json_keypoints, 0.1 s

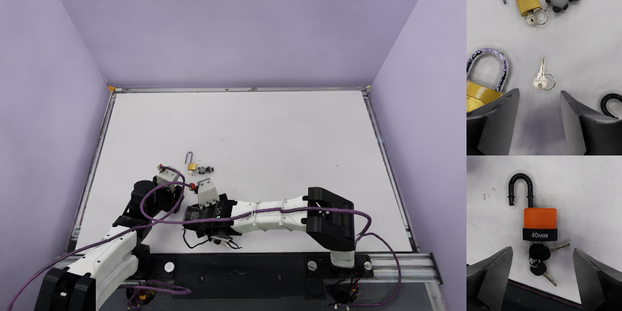R 133 85 66, 54 20 -82, 37 -93 1, 69. L 238 217 46, 75 -37 -54, -44 -90 0, 44. Camera -156 7 953, 51 1 -86, 0 -100 -2
{"right": {"points": [68.4, 60.3, 164.5, 116.8, 125.8, 65.8, 149.2, 43.5, 66.7]}, "left": {"points": [147.3, 261.9, 110.8, 223.7, 188.4, 46.0, 252.0, 246.0, 45.7]}}

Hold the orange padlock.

{"right": {"points": [71.3, 63.0, 156.7, 119.3, 129.4, 58.3, 152.4, 46.5, 59.0]}, "left": {"points": [147.3, 261.9, 110.8, 223.7, 188.4, 46.0, 252.0, 246.1, 45.7]}}
